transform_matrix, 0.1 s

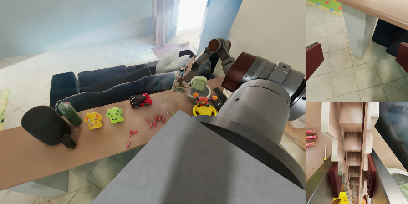R 373 -702 227, 41 17 -90, 39 -92 0, 18. L 546 425 76, 74 1 -68, 1 -100 0, 84. Base. Head -49 52. Camera 41 -49 882, 41 -47 -78, -75 -66 0
right matrix: 0.823 0.393 0.410 0.373 0.353 -0.920 0.173 -0.702 0.445 0.002 -0.895 0.227; gripper: 0.018
left matrix: 0.675 0.007 0.738 0.546 0.004 -1.000 0.006 0.425 0.738 -0.001 -0.675 0.076; gripper: 0.084
base: 0.000 0.000 0.000
head: -0.849 0.900

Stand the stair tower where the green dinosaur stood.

right matrix: 0.804 0.425 0.417 0.354 0.376 -0.905 0.198 -0.665 0.461 -0.002 -0.887 0.195; gripper: 0.000
